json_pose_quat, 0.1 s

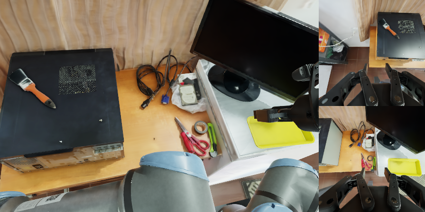R 255 -372 390, 46 1 -89, -3 -100 -3, 56. L 262 376 394, 47 2 -88, 4 -100 -1, 52. Camera 72 6 851, 46 -20 -86, -21 -97 11
{"right": {"position": [0.255, -0.372, 0.390], "rotation": [0.009, -0.971, 0.017, -0.238], "gripper": 0.056}, "left": {"position": [0.262, 0.376, 0.394], "rotation": [0.009, -0.970, -0.016, -0.244], "gripper": 0.052}}

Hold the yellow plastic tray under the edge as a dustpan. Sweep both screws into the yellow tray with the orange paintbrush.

{"right": {"position": [0.249, -0.397, 0.367], "rotation": [0.027, -0.966, 0.102, -0.237], "gripper": 0.026}, "left": {"position": [0.273, 0.369, 0.387], "rotation": [0.011, -0.969, -0.028, -0.244], "gripper": 0.043}}
